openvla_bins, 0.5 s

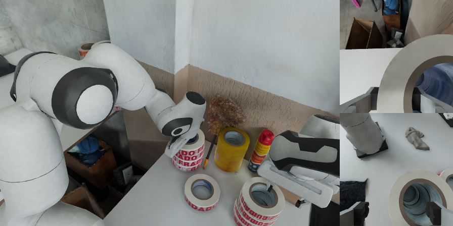R 361 263 694, -17 87 45, -80 -39 45, 77. L 45 141 925, -14 68 72, 60 -52 61, 37. Camera 873, 0 -75 -66

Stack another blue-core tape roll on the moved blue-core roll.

128 128 128 128 128 128 255 113 127 89 127 122 124 0
